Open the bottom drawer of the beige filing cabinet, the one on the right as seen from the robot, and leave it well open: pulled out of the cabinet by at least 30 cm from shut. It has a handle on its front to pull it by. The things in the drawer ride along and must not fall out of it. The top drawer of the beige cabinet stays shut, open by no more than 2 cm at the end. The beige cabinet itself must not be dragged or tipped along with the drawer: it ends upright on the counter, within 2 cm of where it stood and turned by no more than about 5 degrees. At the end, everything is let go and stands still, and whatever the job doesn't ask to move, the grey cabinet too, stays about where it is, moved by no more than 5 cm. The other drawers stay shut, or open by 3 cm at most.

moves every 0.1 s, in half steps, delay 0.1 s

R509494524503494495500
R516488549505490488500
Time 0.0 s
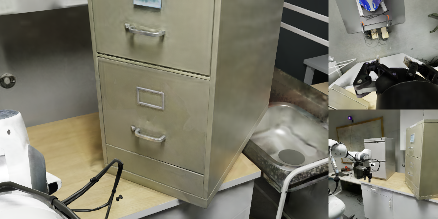C529 R432667367500599489402498480080e486578269

R524480578508484483500
R527474596507480479500
R528470606507480479500
R522476585503484482500
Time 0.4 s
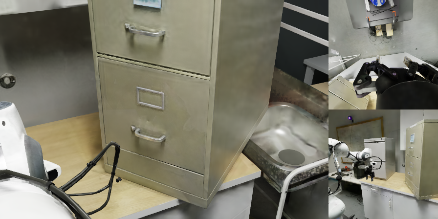C529 R436665376507600494404506474080e484578273

R523474583501484481500
R526472584500482479500
R531466593502480477500
R524470576501484481500
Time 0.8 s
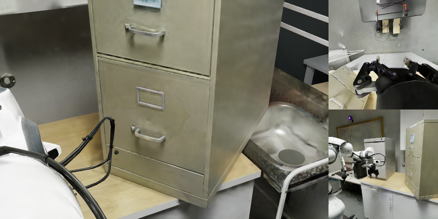C529 R440662389518598499408516466080e481578283

R525470580501484481500
R528470584503482480500
R531466593504480478500
R526470576503484480500
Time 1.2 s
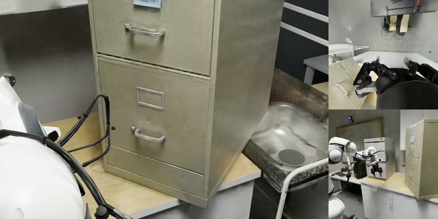C529 R443660399525597504412524460080e479578289

R524470578503484480500
R527468582502482479500
R530466591504480476500
R526470576501486481500
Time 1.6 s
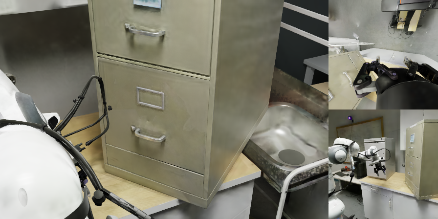C529 R447657411533594510418534453080e476579296

R524472578501486481500
R528468584503484480500
R531464593504482478500
R526470578503486480500
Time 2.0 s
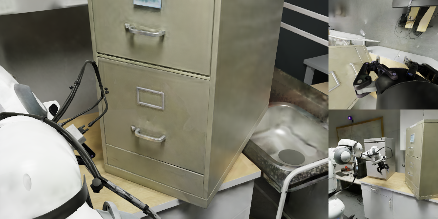C529 R451654422540590516426542448080e474581303

R525470582503484480500
R526470586503484480500
R531466595504482478500
R525472582503486482500
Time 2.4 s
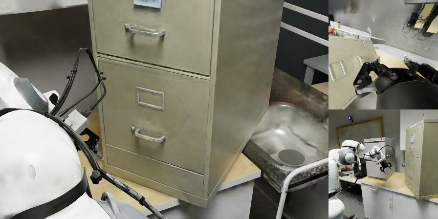C529 R454651433547585522435551444080e473584309

R526472586505484482500
R526470592505482482500
R529466602507480479500
R523470587506484484500
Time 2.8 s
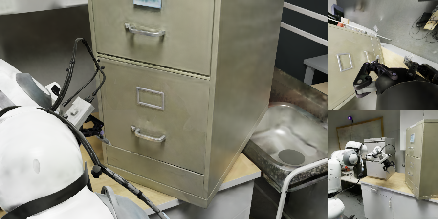C529 R459647445554579529446559440080e471587315

R524472591508484483500
R522472592508484483500
R523470589508482483500
R521472581506484484500
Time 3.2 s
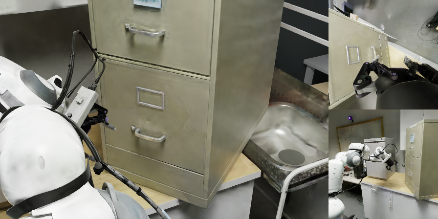C529 R462644456557574536455564438080e470590320

R517476568505488488500
R513478559503490489500
R510478551504490491500
R509478547504492493500
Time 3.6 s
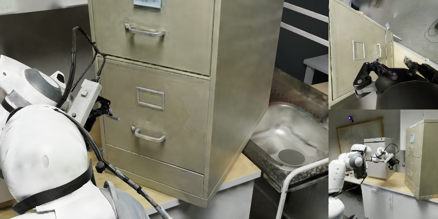C529 R464643462559571539461567437080e469592324

R510480543504492493500
R511480538504494493500
R510482537504494493500
R508482537504494493500
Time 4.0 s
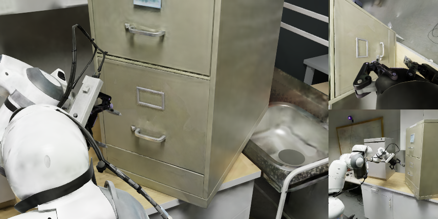C529 R465642466560569541465569437080e469594326

R508484535503494495500
R506486529503494495500
R505486524503496495500
R505486519
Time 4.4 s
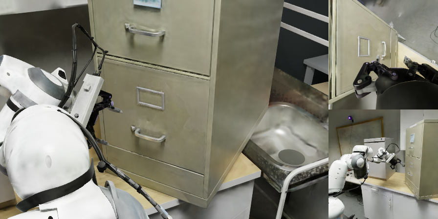C529 R465641468560567543467570437080e469595327

R505486517
R503486518
R502488514
R501494510
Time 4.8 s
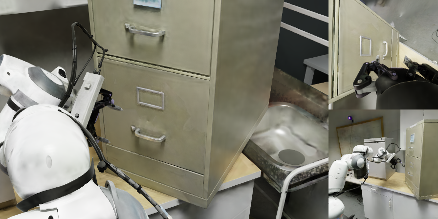C529 R466640470561566544468571437080e468595328

R500498506
hold
hold
hold
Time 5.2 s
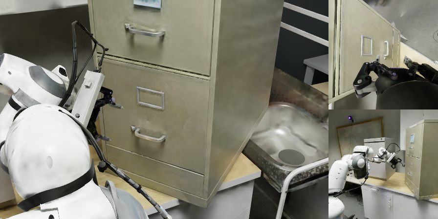C529 R466640471561566544469571437080e468596328

hold
hold
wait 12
R521516507501500502460
R540532518499502502460
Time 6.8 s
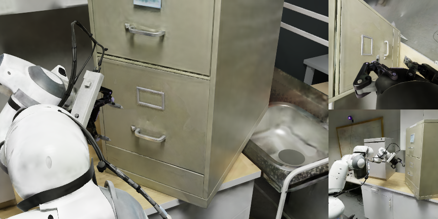C529 R466640471561566544469571437078e468596329

R556550530499502502460
R567566537499504502462
R558566536499502502471
R550564536499502502480
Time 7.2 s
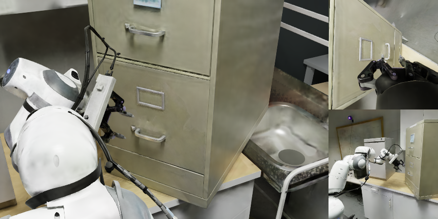C529 R476646475562566543468571438041e470598331

R540554530501500502489
R533546528
R526536524
R522530521
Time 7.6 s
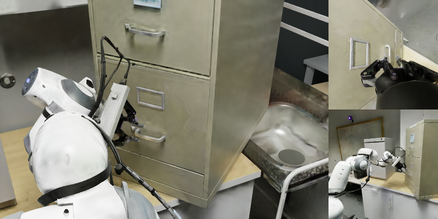C529 R481652478562566542468571437030e471600334

R520526519
R518522518
R515520517
R513518515
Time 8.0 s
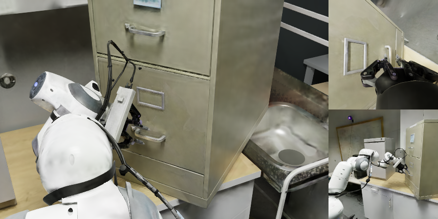C529 R484655480562566542468571437030e472601335

R513518515
R513520517
R513518517
R511516516
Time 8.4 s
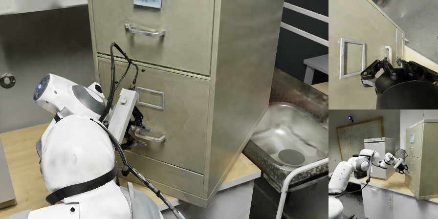C529 R485657481562566542468571437030e472602336

R506510513
R503508512
R503506512
R503506510
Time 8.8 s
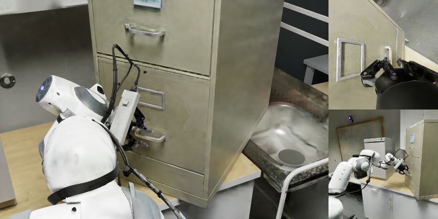C529 R486658482562566542468571437030e473602337

R502504508
R500502506
R497500503
R496500501
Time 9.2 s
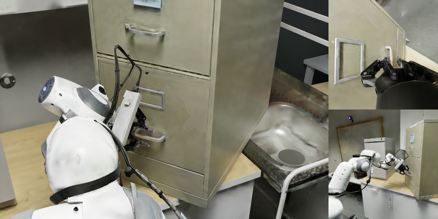C529 R487659483562566543468571438030e473603337

hold
hold
hold
hold
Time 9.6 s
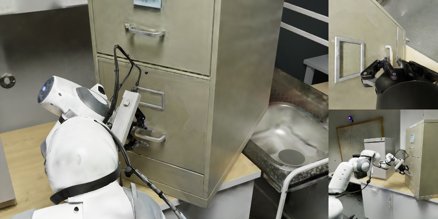C529 R486659483562566543467571438030e473603337

R501500498500502500470
R499500498500502500470
R499500498498502501473
R499500498498502501482
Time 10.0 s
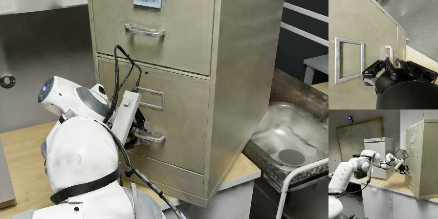C529 R486659483562566543467571438015e473603337

R501500498498502501489
R501500498498502501489
R501500498498502501489
hold
hold
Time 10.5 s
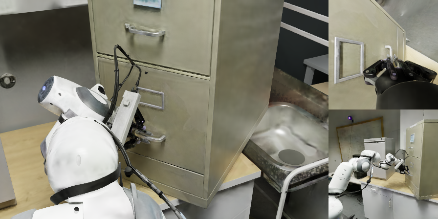C529 R486659483562566543467571438012e473603338

hold
hold
R495500489496486501490
R490500480496484501490
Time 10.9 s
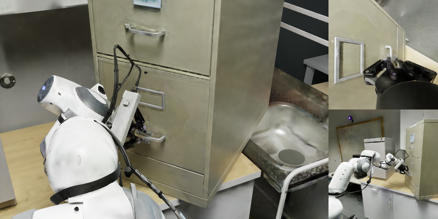C529 R486659483562566542467571438012e473603338

R478500458496486501490
R465500437499486502490
R452500410498488501490
R438500385498490501490
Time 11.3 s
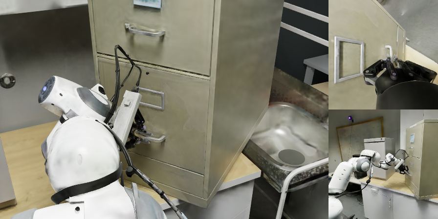C529 R486659482560566544468571437012e473601335

R436500379496494501490
R429500366496494501490
R425500361498494501490
R423500353
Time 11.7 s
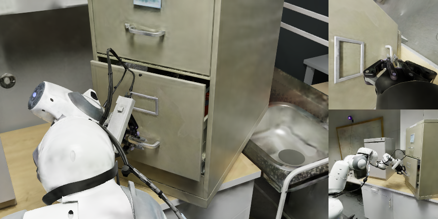C529 R481659474560567544468570436012e473596330

R433500375
R433498374
R430498372
R428498364
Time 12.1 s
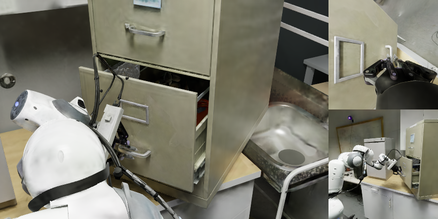C529 R475659463560567544468570436012e473590321

R435498381
R433498375
R430498370
R426498365
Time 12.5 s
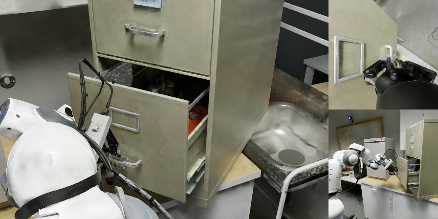C529 R469659451560567543468570436012e473586313

R435498381500494500490
R434498377500494500490
R431498374500494500490
R427498367501494502490
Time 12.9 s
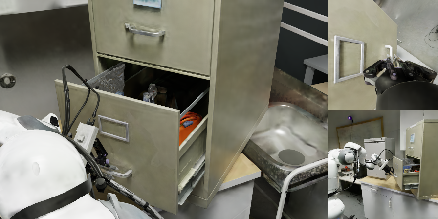C529 R464659442561567543468570436012e474583307

R436498385501494504490
R433498380501494504490
R432498376502494506490
R432498378501494504490
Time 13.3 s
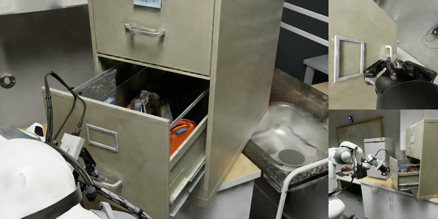C529 R459659432561567543469570436012e474581301

R432498376501494504490
R433498380502494506490
R437498389502492506490
R447498407502492506490
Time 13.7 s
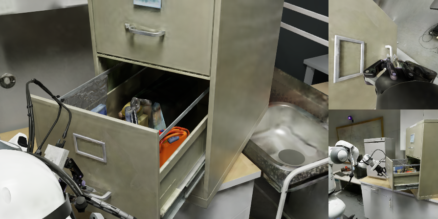C529 R453659420561567543468570436012e475579295

R454498417502492506490
R458498427503494503490
R460498432503494503490
R463498436503494503490
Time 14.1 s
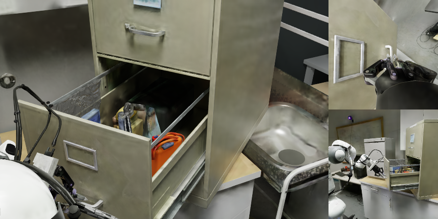C529 R450659415561567543468570435012e475579291

R463498436503494503490
R463498436503494503490
R463498436503494503490
R464498438503494503490
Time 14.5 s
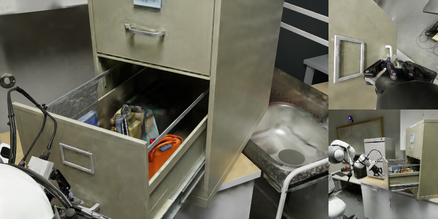C529 R448659412561567543468570436012e475578290

R465498443503494503490
R469498449503494503490
R472498452503494503490
R473498456503494503490
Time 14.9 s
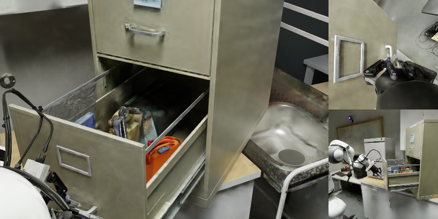C529 R447659410561567543468570436012e476578289

R473498456503494503490
R473498456503494503490
R473498456503494503490
R473498456503494503490
R481498470503494503519
R489498482503494503519
R479488477503494503519
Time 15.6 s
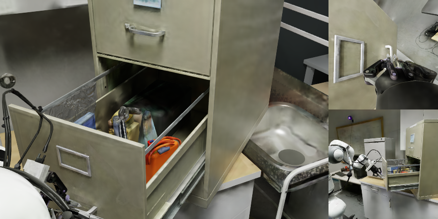C529 R446658410560567543469570435020e476578289

R478480473501494504511
R469466463501496504520
R460454453501498502517
R459450449500498500540
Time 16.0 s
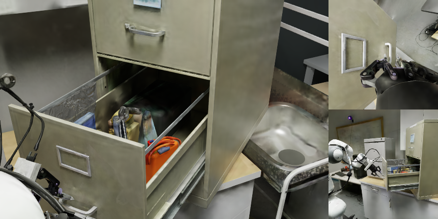C529 R441654408559567545468570436042e476578287

R463454450498498501538
R479472464498496501530
R495488476498496499521
R508498483498498499513
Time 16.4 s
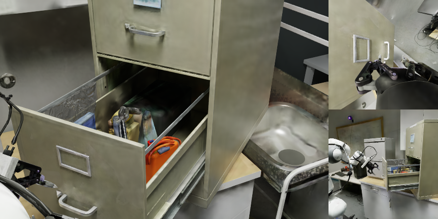C529 R436648404558568545468570436072e475578285

R510504485
R508504485
R509504487
R507504488
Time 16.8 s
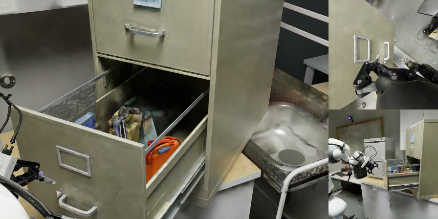C529 R436648403558568545468570436080e476578285

R507504488
R507504490
R506502492
R505502495
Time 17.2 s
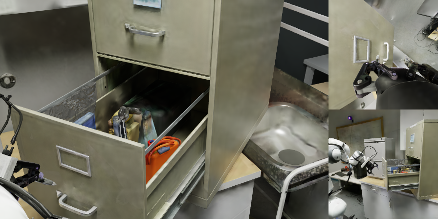C529 R436648402559568545469570435080e476578284

hold
hold
R499502502
R497502505
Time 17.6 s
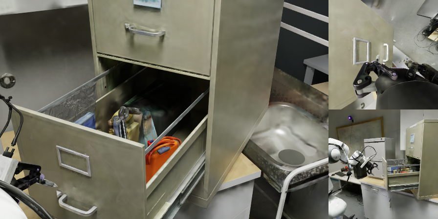C529 R437648401559567545469570435080e477578283

R495502505
R495502505
R495502505
R495502505
R497502503
hold
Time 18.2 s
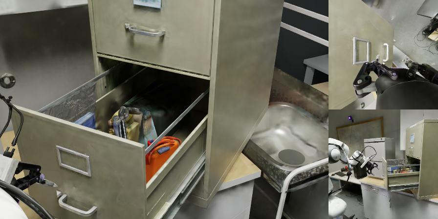C529 R437648401558568545469570435080e477578283

hold
hold
hold
hold
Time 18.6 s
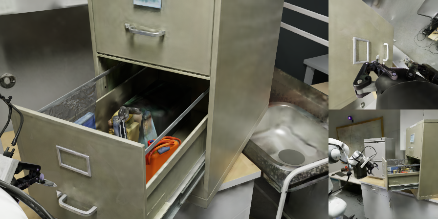C529 R437648401558568545469570435080e477578283

hold
hold
hold
hold
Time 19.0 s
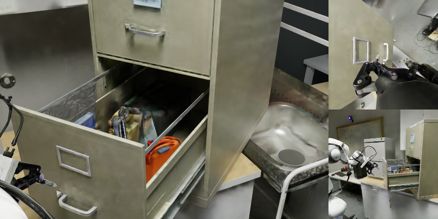C529 R437648401558568545469570435080e477578283

hold
hold
hold
hold
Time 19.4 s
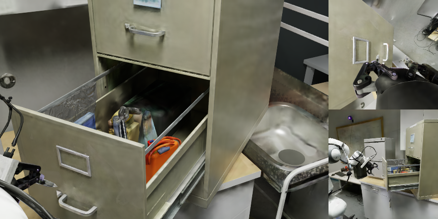C529 R437649401558568545469570435080e476578284

done
